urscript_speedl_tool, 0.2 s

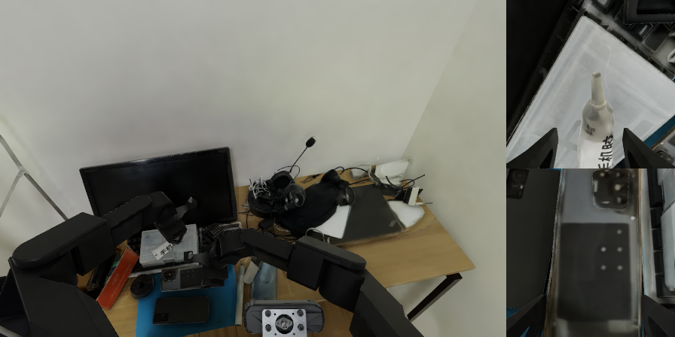R -165 894 404, -55 83 -9, -18 -1 98, 75. L -269 855 518, 1 100 2, 69 1 -73, 53. Camera 946, -1 72 69, 100 1 0

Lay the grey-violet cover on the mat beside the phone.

speedl(in_tool([0.019, 0.014, 0.042, 0.07, -0.02, -0.05]), a=5) # right
rq_move(107) # right
speedl(in_tool([-0.003, 0.001, 0.019, 0.00, 0.00, 0.00]), a=5) # left
rq_move(122) # left
